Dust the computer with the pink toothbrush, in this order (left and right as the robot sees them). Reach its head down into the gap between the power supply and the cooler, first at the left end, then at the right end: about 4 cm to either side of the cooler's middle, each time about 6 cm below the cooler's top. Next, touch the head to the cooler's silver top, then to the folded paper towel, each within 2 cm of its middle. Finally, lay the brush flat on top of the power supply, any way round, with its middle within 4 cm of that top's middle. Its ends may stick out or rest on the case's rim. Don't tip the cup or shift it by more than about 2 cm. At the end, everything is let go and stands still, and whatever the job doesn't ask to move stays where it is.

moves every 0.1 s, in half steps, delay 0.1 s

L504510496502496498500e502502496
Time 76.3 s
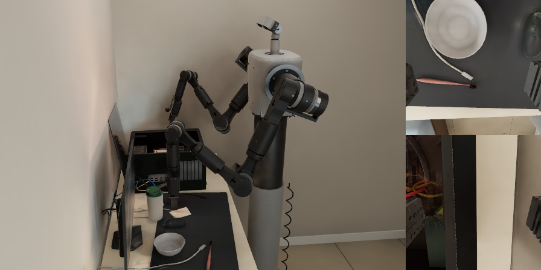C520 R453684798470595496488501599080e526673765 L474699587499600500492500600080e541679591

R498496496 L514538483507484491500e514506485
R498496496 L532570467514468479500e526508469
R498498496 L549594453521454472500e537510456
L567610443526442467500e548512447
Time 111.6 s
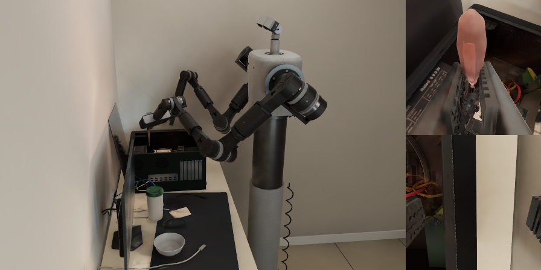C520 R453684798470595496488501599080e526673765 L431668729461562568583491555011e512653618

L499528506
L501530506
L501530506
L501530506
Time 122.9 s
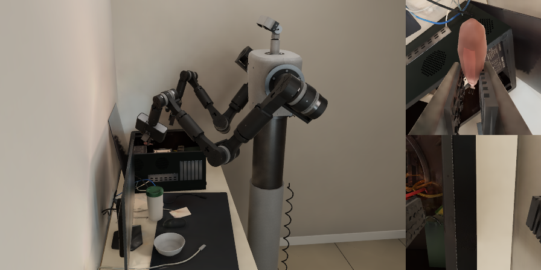C520 R453684798470595496488501599080e526673765 L434672686473582550413457523011e518660619

L469544577526468469490e475470493
L469544567526464467490e477470493
L468546553522464466490e476470495
L465544540520464468490e478472496
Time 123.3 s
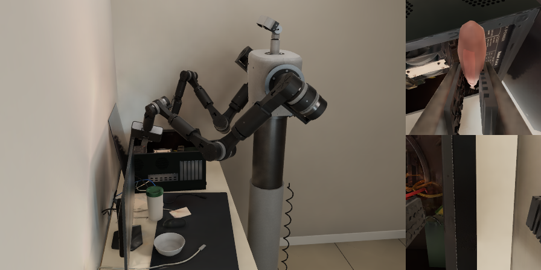C520 R453684798470595496488501599080e526673765 L428681703479576561403479492011e514654617

L471536525517468474490e484478496
L476528514512474481490e489484495
L485518504507484489490e492490497
L494506499500496496490e496494500
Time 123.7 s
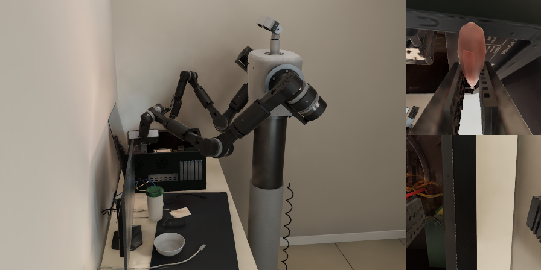C520 R453684798470595496488501599080e526673765 L422688709478573565405499469011e510650617

hold
hold
hold
hold
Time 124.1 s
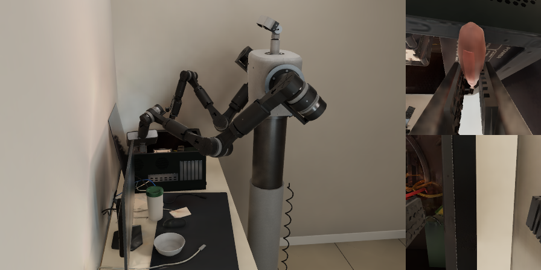C520 R453684798470595496488501599080e526673765 L421689708478573565405500468011e510649616

L500502500
L500504500
L500506500
L500506500e492492483
L500506500e490490479
L499506494
L498504496
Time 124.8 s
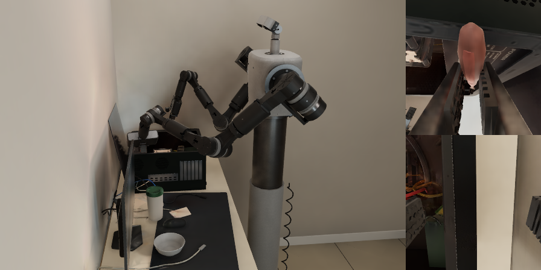C520 R453684798470595496488501599080e526673765 L422690709478573565405500468011e509648614

L500504500
L500504500
L500506500e494490485
L500506500e492490483
L498506496
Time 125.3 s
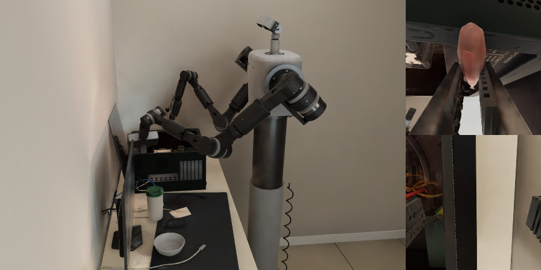C520 R453684798470595496488501599080e526673765 L422691709478573565405500468011e508648613

L498504498
L500504500
L500504500
L500506500e495494489
L500506500e495492489
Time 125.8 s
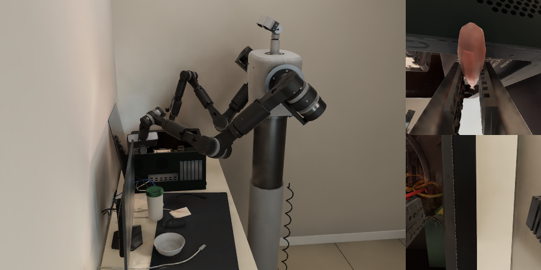C520 R453684797470595496488501599080e526673765 L422692709478573565405500468011e508647612

L498506496
L500500500
L500500500
hold
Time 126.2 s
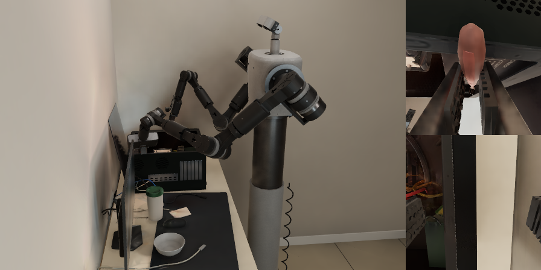C520 R453684797470595496488501599080e526673765 L422692709478572566405500468011e507646611

hold
L500502500500500500516
L500500500500500500516
L500500500500500500507
hold
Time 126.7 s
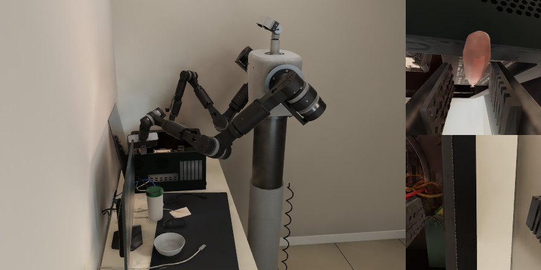C520 R453684797470595496488501599080e526673765 L422692709478572565405500468026e507646611

hold
hold
L500480496
L503460492
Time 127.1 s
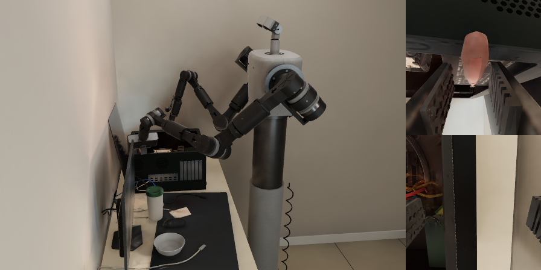C520 R453684797470595496488501599080e526673765 L422692709479573565405501468026e507646610

L507444477500500500540
L510436463500500500540
L511434453500500502538
L512436447500500502517
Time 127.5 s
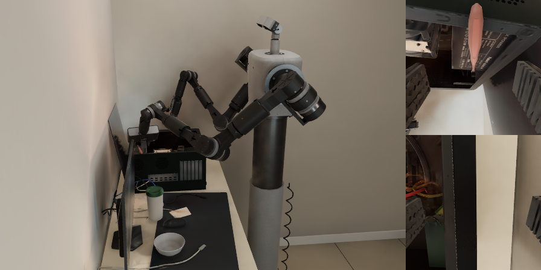C520 R453684797470595496488501599080e526673765 L424681704479573565405500468069e506645605

L505462468
L499490490e504506496
Le503508506
hold
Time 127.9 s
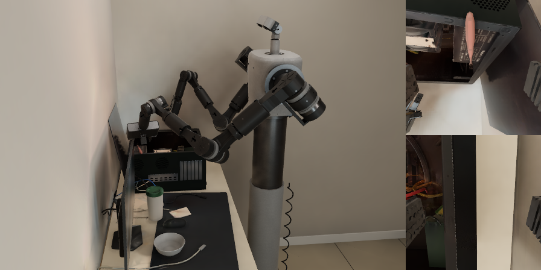C520 R453684797470595496488501599080e526673765 L425674697478573565405500468080e506644599

hold
hold
hold
hold
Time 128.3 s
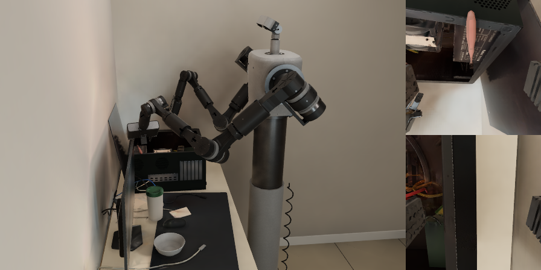C520 R453684797470595496488501599080e526673765 L425674697478573565405500468080e506644599

hold
hold
hold
hold
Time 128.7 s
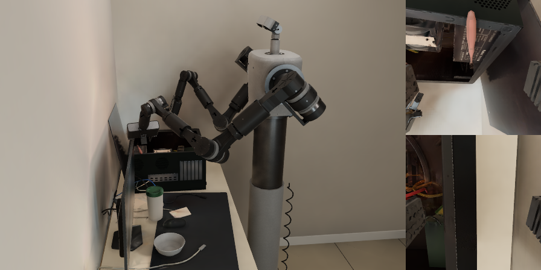C520 R453684797470595496488501599080e526673765 L425674697478573565405500468080e506644599

hold
hold
hold
hold
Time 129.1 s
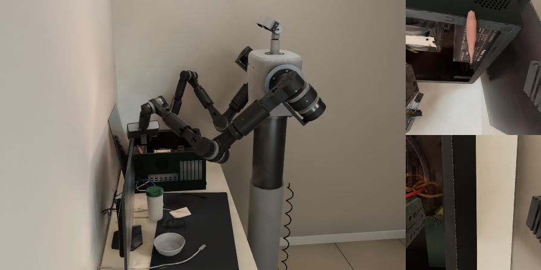C520 R453684797470595496488501599080e526673765 L425674697478573565405500468080e506644599

done
